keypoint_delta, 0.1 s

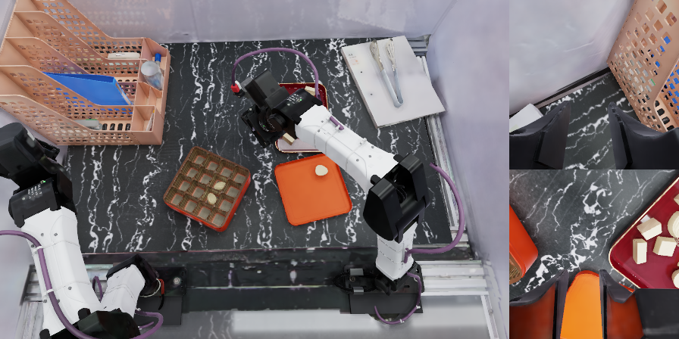R 25 777 372, -29 90 33, 75 0 66, 31. L -498 649 262, -78 42 46, 45 -13 88, 40. Camera 894, 0 94 34, 100 1 0

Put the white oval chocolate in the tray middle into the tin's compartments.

R554504561486495487466495494 L500500500502499504498500496
